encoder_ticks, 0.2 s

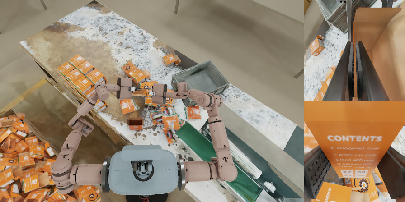R joints 11 96 -58 -57 70 -22 19, 613 -6 211, 40 79 -46, 82 -9 56, 46. L joints -142 -85 136 -86 -55 65 56, 607 35 264, 32 -74 -58, -82 9 -57, 2. Camera -104 -18 1376, 48 -3 -88, -3 -100 2
2178,3146,1386,1395,2845,1795,2261,46,427,1081,3598,1064,1422,2790,2690,2

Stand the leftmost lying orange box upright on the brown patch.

2178,3146,1386,1395,2845,1795,2261,45,427,1081,3598,1064,1422,2790,2690,18
